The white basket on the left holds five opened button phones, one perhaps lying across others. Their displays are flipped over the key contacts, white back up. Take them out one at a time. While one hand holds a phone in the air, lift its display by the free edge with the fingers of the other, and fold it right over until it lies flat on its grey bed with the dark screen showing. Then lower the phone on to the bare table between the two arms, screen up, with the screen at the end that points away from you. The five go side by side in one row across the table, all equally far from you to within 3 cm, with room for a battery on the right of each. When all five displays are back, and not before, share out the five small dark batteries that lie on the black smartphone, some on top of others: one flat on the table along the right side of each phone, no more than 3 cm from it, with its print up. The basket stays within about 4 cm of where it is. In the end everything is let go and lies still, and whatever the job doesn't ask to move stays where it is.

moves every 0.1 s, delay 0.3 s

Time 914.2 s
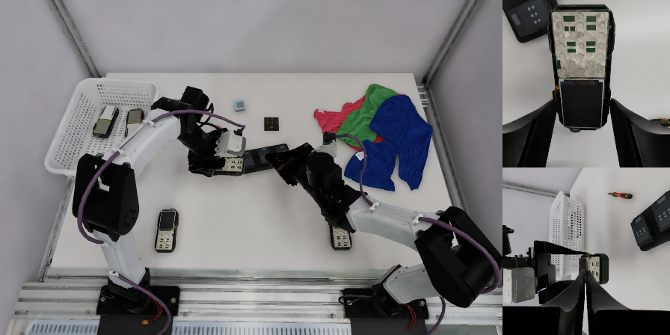C560 R507699377453526584543590496000 L468718380548588500492505400055

R503498500 L489542488509499507490
L494534500506499506490
L500524513503499505490
L499526510499499505490
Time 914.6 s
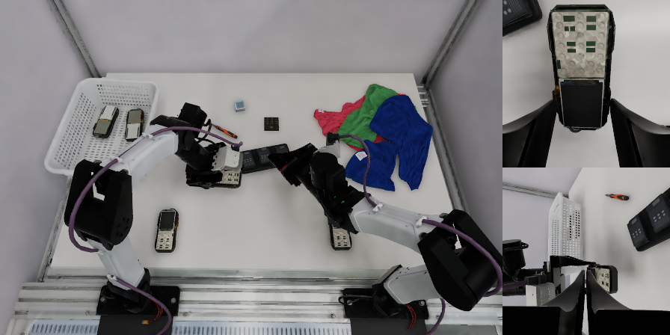C560 R509699377453526584543590496000 L464729371545589502491507401055

R502499501 L497530503495499506490
R501499501 L497527501494499506490
R501498501 L497519501496499505490
R500498500 L497514502497499505490
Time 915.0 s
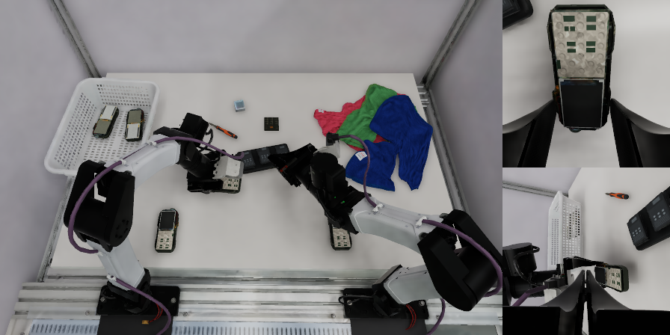C560 R509700376453527584543590496000 L465734374544590504491508401055

L498510503498499504490
L498507504499499504490
L498506503499499504520
L497505502499499504520
